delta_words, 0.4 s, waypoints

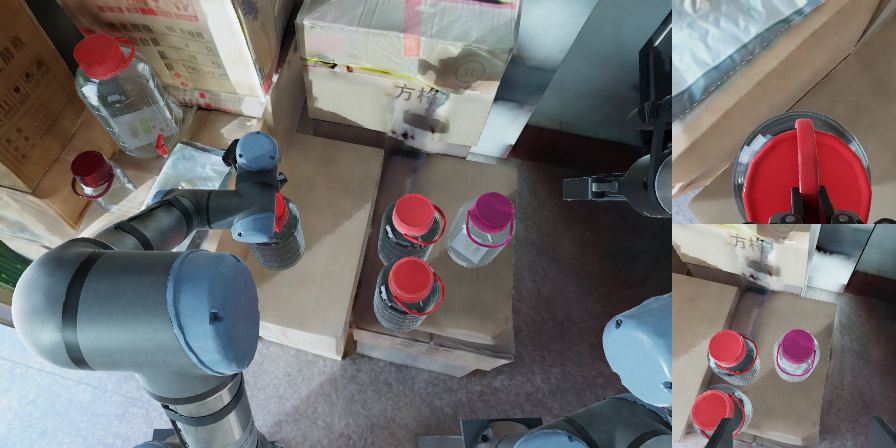R 372 559 322, 0 88 47, 100 -1 1, 87. L -200 949 525, -15 97 21, 81 0 58, 14. Camera 1832, -2 90 43, 100 2 0

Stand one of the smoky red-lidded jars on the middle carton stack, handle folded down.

L left 2 up 1 near 2 tipaway 1 tipright 2 open 15
